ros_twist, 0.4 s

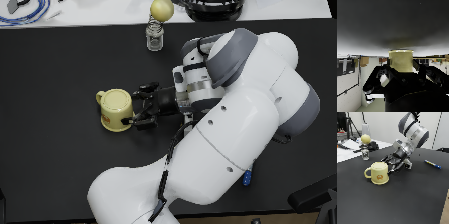R 531 61 39, 11 91 -40, -99 11 -1, 78. Camera -409 -29 1241, 61 -2 -79, -3 -100 0

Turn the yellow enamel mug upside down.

twist: {linear: {x: -0.002, y: 0.001, z: 0.000}, angular: {x: 0.00, y: 0.00, z: 0.00}}
gripper: {position: 0.046}
